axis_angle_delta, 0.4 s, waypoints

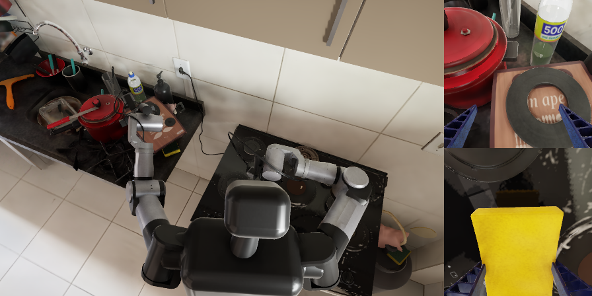R 311 -131 52, 0 0 -100, 80 -60 0, 72. L 643 498 184, 69 46 -56, 57 -82 3, 99. Camera -165 38 1162, 54 4 -84, 5 -100 -1

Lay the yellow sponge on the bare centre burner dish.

right position: 4.2 -7.4 -0.3; rotation: -0.01 -0.01 1.00 26.1; gripper: 6.8
left position: 0.0 0.0 0.0; gripper: 10.0
